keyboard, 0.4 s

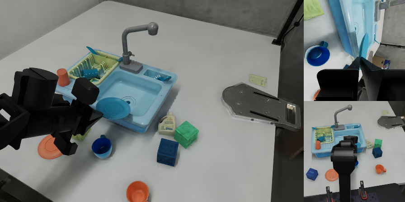R -134 413 329, 54 59 59, 41 -80 43, 1. Camera 569, 1 73 68, 100 -2 0

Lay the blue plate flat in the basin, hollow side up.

> d27 f8 w43 k4 q4 j2 x1
